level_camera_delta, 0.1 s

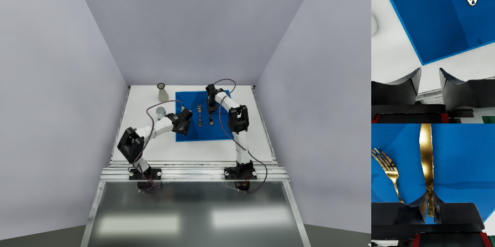R 190 940 651, -1 97 25, 100 1 2, 11. L -32 867 438, 12 91 40, 96 1 -29, 43. Camera 972, 0 86 50, 100 0 0

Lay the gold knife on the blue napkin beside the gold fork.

R499495500501500500489 L500500500500500500501
